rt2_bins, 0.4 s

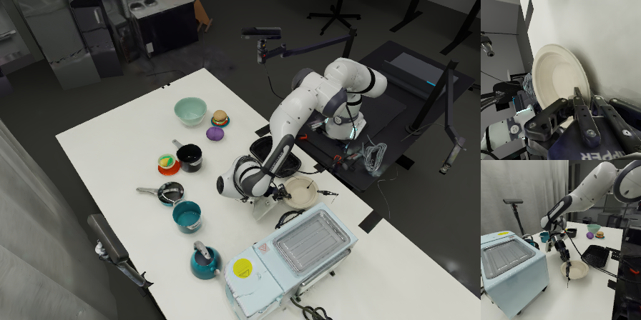R 507 97 19, -73 43 -54, 46 -27 -84, 13. Camera 1163 501 1219, -42 -45 -79, -73 68 0

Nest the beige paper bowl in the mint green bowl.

0 128 128 129 128 128 128 217
